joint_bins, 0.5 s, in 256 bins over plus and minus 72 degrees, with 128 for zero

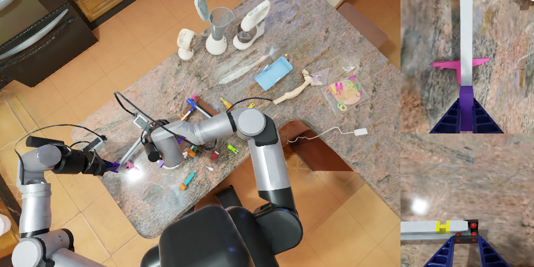R joints -93 -38 78 -100 -57 69 -25, 469 21 79, 53 20 -82, 43 -90 6, 27. L joints -72 63 -58 -63 114 93 135, 392 239 77, -24 -45 -86, -82 -38 42, 14. Camera 223 -84 960, 15 -7 -99, -43 -90 0

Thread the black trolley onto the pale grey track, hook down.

128 129 128 128 128 129 129 0 128 128 128 128 128 128 128 0
